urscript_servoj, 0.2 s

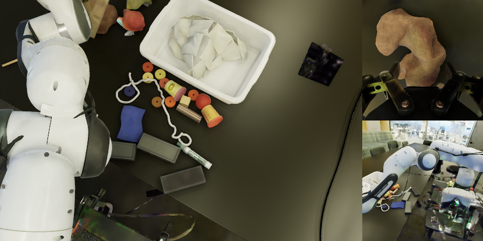R joints 23 82 22 -49 -35 148 -47, 700 482 55, 30 20 -93, -95 -7 -32, 80. Camera 286 -114 1029, 25 14 -96, 48 -88 0
servoj([0.4002, 1.4338, 0.3771, -0.8560, -0.6037, 2.5916, -0.8202])
rq_move(22)

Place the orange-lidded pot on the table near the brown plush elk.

servoj([0.2579, 1.1094, 0.3729, -1.3365, -0.6499, 2.7473, -0.7193])
